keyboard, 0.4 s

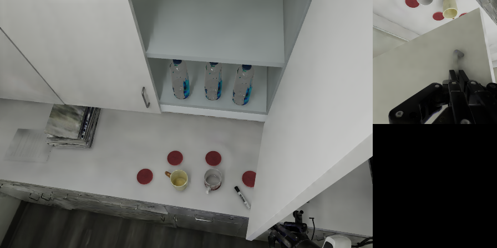R 185 806 116, -46 62 64, -82 -1 -58, 9. Camera 1408, -6 87 50, 100 7 0

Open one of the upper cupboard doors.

> x8
